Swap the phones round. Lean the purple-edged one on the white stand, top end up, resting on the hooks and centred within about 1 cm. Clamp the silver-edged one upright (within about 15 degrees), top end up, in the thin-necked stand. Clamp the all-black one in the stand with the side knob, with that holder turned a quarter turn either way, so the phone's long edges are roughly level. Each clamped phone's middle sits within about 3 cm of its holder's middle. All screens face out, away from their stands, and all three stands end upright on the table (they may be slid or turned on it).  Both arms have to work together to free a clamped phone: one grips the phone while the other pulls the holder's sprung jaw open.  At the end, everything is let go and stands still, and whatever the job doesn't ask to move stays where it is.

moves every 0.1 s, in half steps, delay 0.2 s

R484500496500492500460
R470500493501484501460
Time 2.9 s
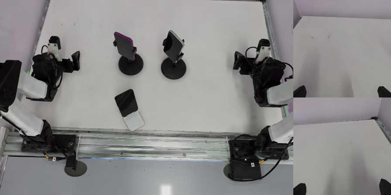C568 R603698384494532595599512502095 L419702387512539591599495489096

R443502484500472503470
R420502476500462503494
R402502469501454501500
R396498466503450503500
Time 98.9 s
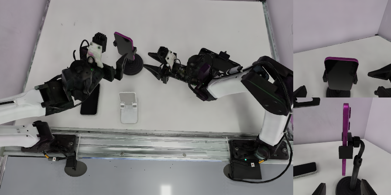C568 R498677360408503540540493592045 L477653356541522588590501457095

R496476507503506508500 L513538524494500509500
R499488504 L513536524493500510500
R500496503 L512532520493502507500
L513528515493502507500
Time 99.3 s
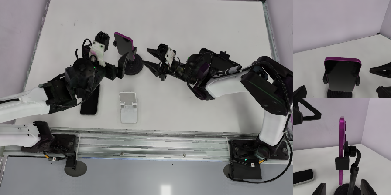C568 R496672361410498543543493590045 L478655358540523589591502458095

L514522511494502506500
L513522510496502504500
L513522510496502504500
L513520510496502504500
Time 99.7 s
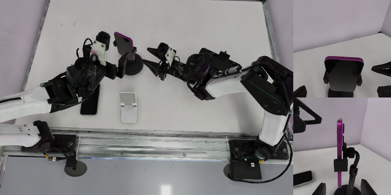C568 R496672362410497544544493590045 L478656359540524589591503458095

L510520510496502504500
L506510506
L503498503
L501492501
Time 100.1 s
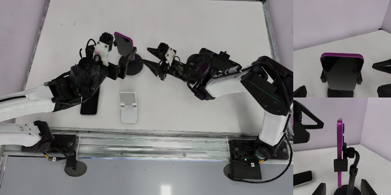C568 R496672362410497544544493590045 L479659360540527588591504458095

L501492501
L501492501
L501492501
L501492501
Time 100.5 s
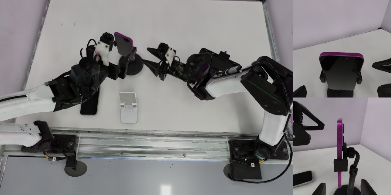C568 R496672362410497544544493590045 L479660360540527587590504457095

L501494501
L500496500
L500498500
hold
hold
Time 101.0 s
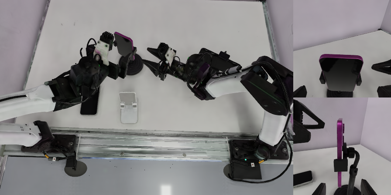C568 R496672362410497544544493590045 L480659360540526588590504457095

R497504506501502499500 L509496503501506499500
R494506509501506499500 L516492507504510496500
R482508510501506499500 L516498521503510497500
R472512509500506497500 L516506532504510499500
R466512512500506497500 L515514537501506501500
R472510515500506497500 L516514532
R480508514500506497500 L517506525
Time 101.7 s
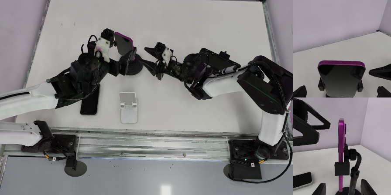C568 R493672362410497544544493590045 L481659364543525587589503455095

R486508514501506499500 L516500521
R487506513 L513500518
R487504510 L512502514
R489502511 L512504514
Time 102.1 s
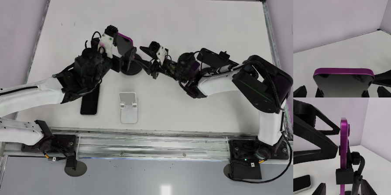C568 R489672364411497545545493589045 L482661368543526586589504454095

R490500510 L509504514500500500500
R490502510 L509504514
R493506507 L506502508
R497508506 L503502506
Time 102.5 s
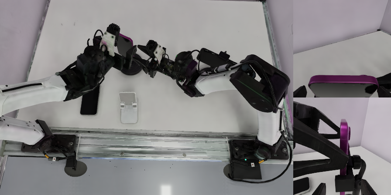C568 R487672365411496545545493589045 L484662371544525586589504454095

R500508503
R501506504
R501506504
R501504504
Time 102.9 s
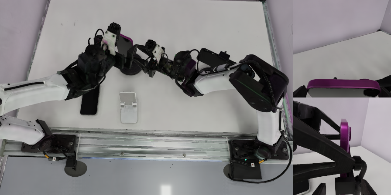C568 R487672365411497545545493589045 L484662371543525586589504454095

R500504503
R500504503
hold
hold
hold
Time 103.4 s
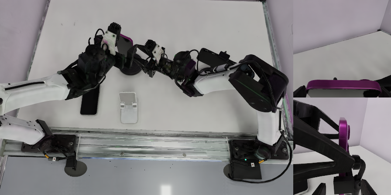C568 R487672366411497546546493588045 L484662372544525586589504454095

hold
hold
R500498500501498501468 L500500500499500501466
R501498499501498501468 L500502500499500501466
R501498499501498501480 L499502499499500501477
